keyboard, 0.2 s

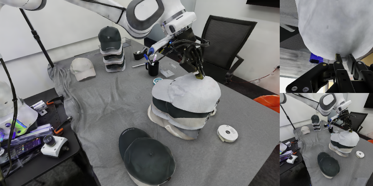R 200 296 412, 46 80 -39, 61 3 79, 17. Camera 617, -4 67 74, 100 6 0

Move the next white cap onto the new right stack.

> a4 f12 w2 x16
